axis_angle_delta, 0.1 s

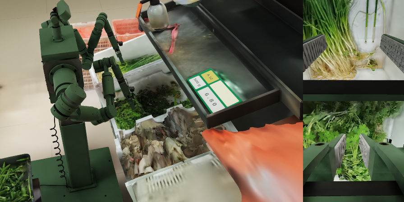R 367 -13 10, 29 -1 -96, 2 -100 2, 23. L 396 433 73, 30 0 -95, -2 -100 -1, 85. Camera 3 -1772 1399, 21 77 -60, 96 -26 0

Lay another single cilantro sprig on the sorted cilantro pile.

right position: -4.1 -0.6 -1.6; rotation: 0.09 0.85 0.52 3.9; gripper: 2.8
